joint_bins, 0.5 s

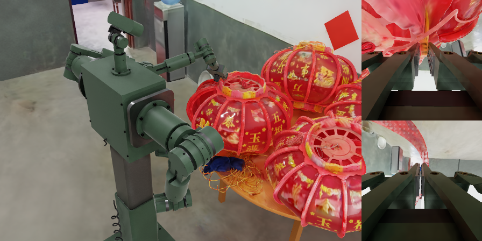R joints 101 -110 28 65 19 -19 -26, 366 231 208, 31 88 -35, -95 30 -10, 2. L joints -153 -116 -92 37 51 -69 -49, 809 211 410, 67 36 -65, -45 89 3, 12. Torso joints 315. Base. Head 0 34. Camera -476 -975 1298, 52 64 -56, 77 -64 0

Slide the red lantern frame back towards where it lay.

128 128 128 128 128 128 128 0 142 128 134 152 131 114 127 0 128 128 128 128 128 128
